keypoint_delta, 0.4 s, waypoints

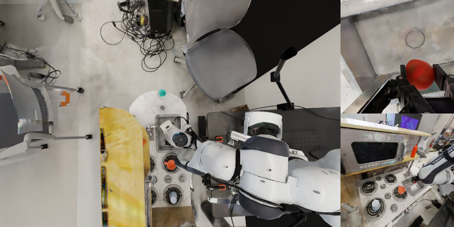R -22 1060 -62, -18 98 3, -16 0 -99, 44. Camera 1078, 0 100 6, 100 0 0

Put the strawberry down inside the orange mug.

R520407413502503458516502537
